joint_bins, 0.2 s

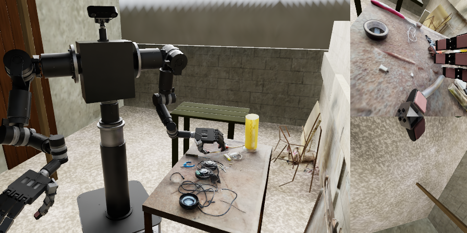R joints 122 -79 -126 -69 -63 63 65, 625 -490 145, 77 13 -62, 14 -99 -4, 117, tips -37 84 167, 68 210 227, 66 239 203, 65 257 170. L joints 103 91 86 69 114 -59 79, 247 660 26, 68 15 -71, 17 -98 -5, 70, tips -27 -96 158, 2 -179 185, -23 -191 154, -22 -209 125. Torso joints 107. Base. Camera 1667 -321 906, -85 41 -34, 44 90 0

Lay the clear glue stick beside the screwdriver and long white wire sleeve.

128 128 128 128 128 128 128 255 128 128 128 128 128 128 128 128 128 128 128 128 142 127 132 147 132 135 129 145 128 128 128 128 128 128 128 128 128 128 128 128 128 128 128 128
